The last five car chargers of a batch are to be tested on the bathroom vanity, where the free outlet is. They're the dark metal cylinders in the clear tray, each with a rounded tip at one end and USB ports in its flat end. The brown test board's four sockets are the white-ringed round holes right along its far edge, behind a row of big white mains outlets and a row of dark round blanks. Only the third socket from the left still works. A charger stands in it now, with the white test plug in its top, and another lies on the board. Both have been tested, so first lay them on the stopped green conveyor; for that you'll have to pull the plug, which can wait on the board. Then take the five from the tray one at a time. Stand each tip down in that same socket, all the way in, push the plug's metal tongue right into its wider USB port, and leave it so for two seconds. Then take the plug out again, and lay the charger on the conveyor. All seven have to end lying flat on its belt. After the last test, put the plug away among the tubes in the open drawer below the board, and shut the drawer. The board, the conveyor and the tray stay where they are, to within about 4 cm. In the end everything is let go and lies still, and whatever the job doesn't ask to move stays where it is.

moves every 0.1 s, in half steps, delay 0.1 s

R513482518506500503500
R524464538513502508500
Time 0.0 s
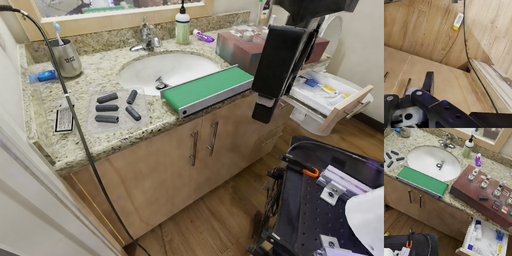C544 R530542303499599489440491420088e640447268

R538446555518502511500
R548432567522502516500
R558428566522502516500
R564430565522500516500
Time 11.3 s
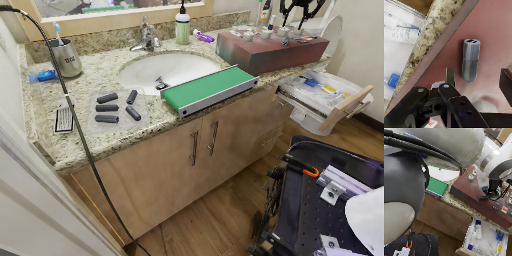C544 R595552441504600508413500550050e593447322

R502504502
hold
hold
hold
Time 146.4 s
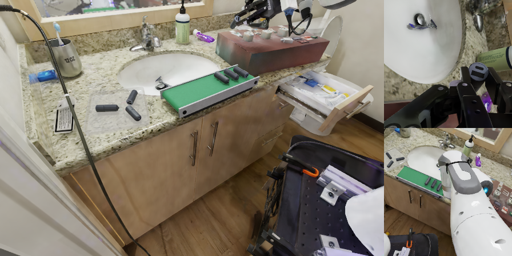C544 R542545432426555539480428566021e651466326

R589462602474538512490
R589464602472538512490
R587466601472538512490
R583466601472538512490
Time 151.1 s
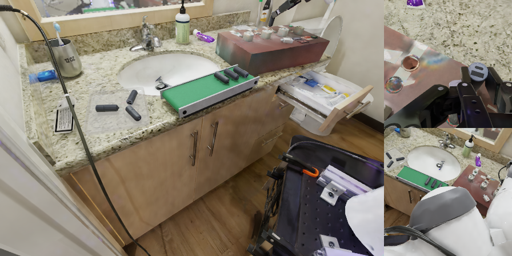C544 R592551485445570545562499578021e631470344

R501502494
R501502494
R501502496
hold
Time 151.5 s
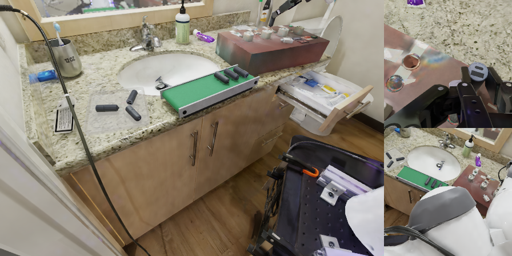C544 R593552484445571544562499578021e631469344

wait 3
R500502500
R498504500
R498504500
hold
hold
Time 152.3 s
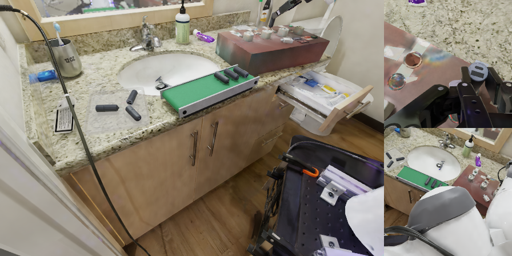C544 R593552484445571544562499579021e631469344

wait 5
R501502504
R501502504
R501506504
R501508504
R501512504
R501514504
R501516504
R501516506
R503518507
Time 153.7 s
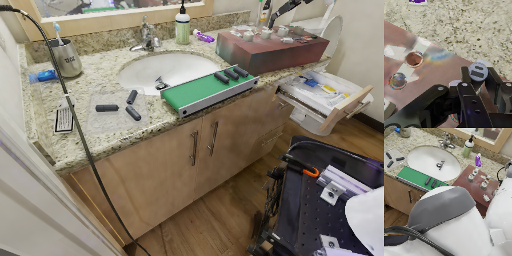C544 R592553483445571544562500578021e631469344

R503520509
R503524509
R502528511
R500534510
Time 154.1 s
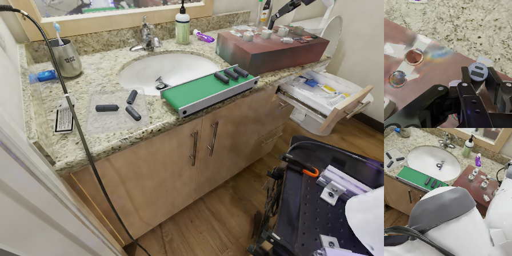C544 R592555483445571544563500578021e632469344

R500536510
R499538508
R497542506
R499546506
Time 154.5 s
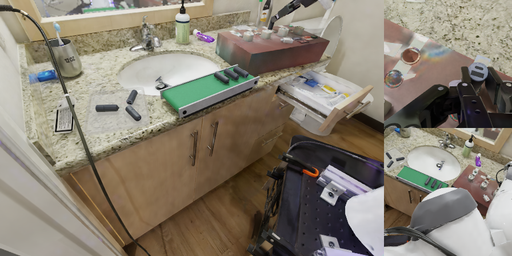C544 R593556484445570545563500577021e632470344

R499550504
R497544504
R497534506
R497526506
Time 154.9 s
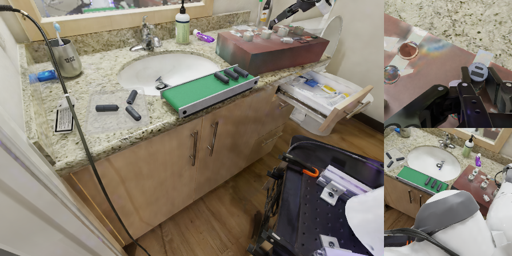C544 R593560484445570545563500577021e633472345

R497520506
R497518506
R497518506
R497518506
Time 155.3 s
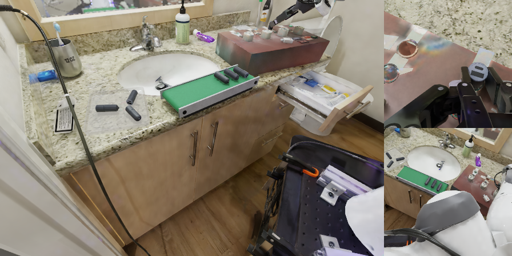C544 R593561484445570545563500578021e633472346

R497514504
R499508504
R499504504
R499500504
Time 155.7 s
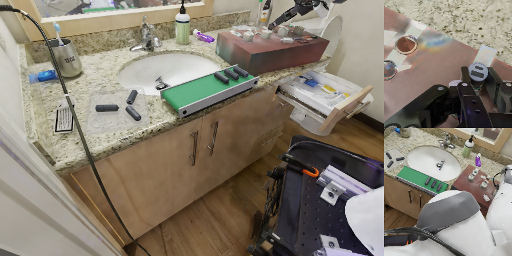C544 R593563484445571545562499578021e632473346

R499496504
R499496504
R499496504
R499496504
R499496504
R499496504
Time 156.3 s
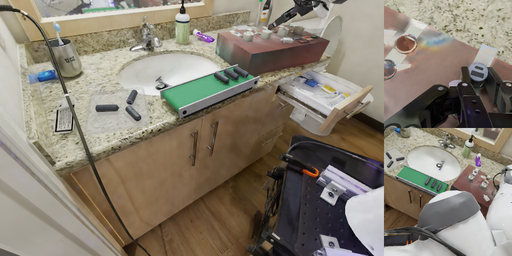C544 R593563484445571544562499578021e632474347

R499496504
R499496504
R499496504
R499496504
R499496504500502500525
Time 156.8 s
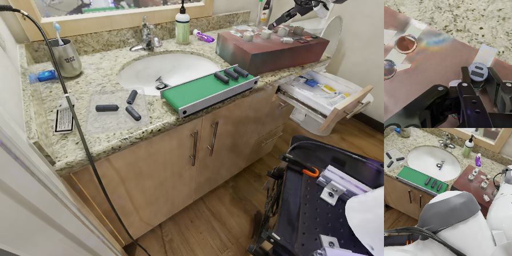C544 R593563484445571544562500579021e632474347

R499496504500502500525
R500496502500502500525
R500500498500502500517
R503504494498502500508
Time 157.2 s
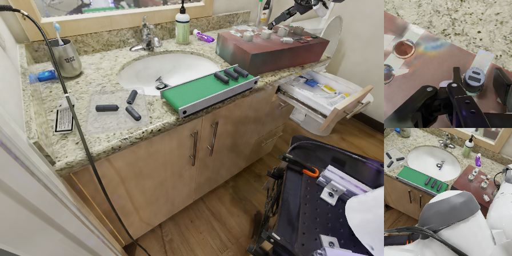C544 R592562485445570545562499579042e632474347

R503506492
R503504492
R501504492
R501502494
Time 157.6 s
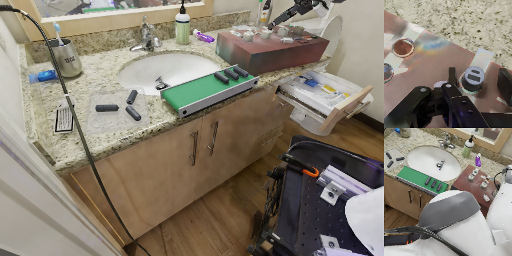C544 R593563485445570545562499578046e632474347

R501502494
R501500494
R501500494
R512484488
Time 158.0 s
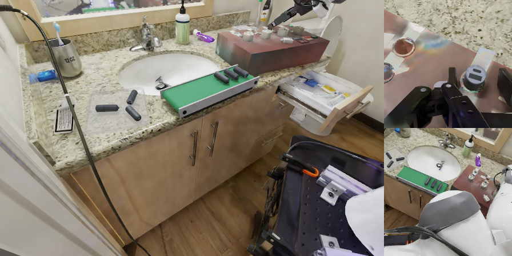C544 R592563485445571544562500578046e632474347

R521468481
R529448472500496498500
R530434464500492500500
R526424452499480504509
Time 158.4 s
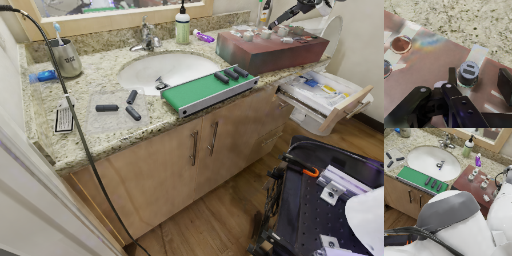C544 R595560484446571545563499578046e633472345

R522420441499472506509
R522428429501466506508
R523438421501464506500
R522452412503464507500
